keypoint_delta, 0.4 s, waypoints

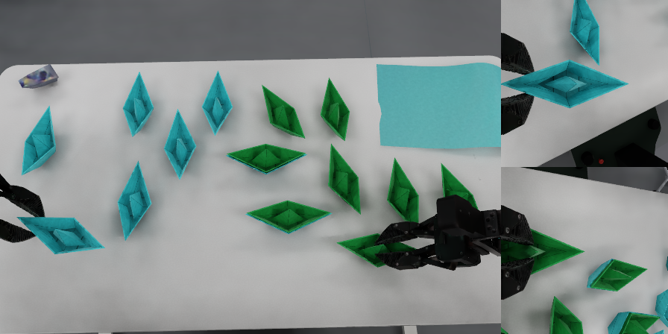R 237 808 202, -66 74 8, 12 0 99, 18. L -372 731 226, 38 92 -12, -32 1 -95, 23. Camera 857, 0 91 42, 100 0 0

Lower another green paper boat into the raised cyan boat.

R472376500501500505500500496 L656500487508500512497500506
